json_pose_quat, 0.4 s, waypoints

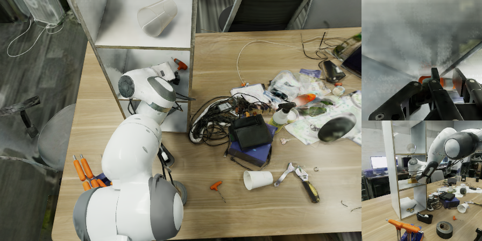R 878 -28 331, 66 -38 -65, 50 87 0, 26. Camera 225 -68 1155, 46 1 -89, 1 -100 0
{"arm": {"position": [0.878, -0.028, 0.331], "rotation": [0.404, 0.233, 0.878, -0.108], "gripper": 0.026}}

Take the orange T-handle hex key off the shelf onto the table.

{"arm": {"position": [0.885, -0.029, 0.327], "rotation": [0.407, 0.232, 0.877, -0.108], "gripper": 0.000}}
